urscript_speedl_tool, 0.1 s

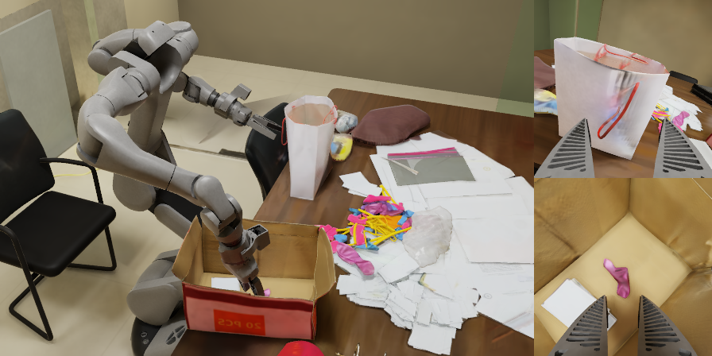R -38 1176 1157, 20 96 17, 65 0 -76, 53. L 34 1050 1825, 88 36 -31, -20 -30 -93, 119. Camera 1265, 0 56 83, 100 0 0

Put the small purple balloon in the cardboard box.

speedl(in_tool([-0.006, -0.007, 0.021, 0.02, -0.02, 0.01]), a=5) # right
rq_move(140) # right
speedl(in_tool([0.000, 0.000, 0.000, 0.00, 0.00, 0.00]), a=5) # left
rq_move(2) # left
